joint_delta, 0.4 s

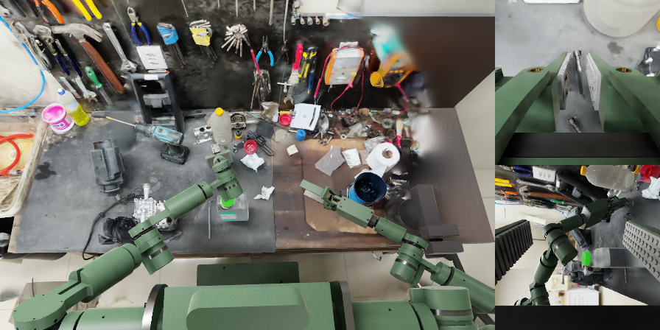R joints 96 -37 43 127 35 -9 -95, 377 -180 302, 54 81 -21, 0 -26 -97, 85. L joints -124 -116 146 -38 14 68 -81, 616 113 21, 49 12 -87, 29 -96 3, 16. Camera 69 -7 1296, 36 0 -93, -2 -100 -1

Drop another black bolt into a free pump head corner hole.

R500500500500500500500501 L500499501502501498498484
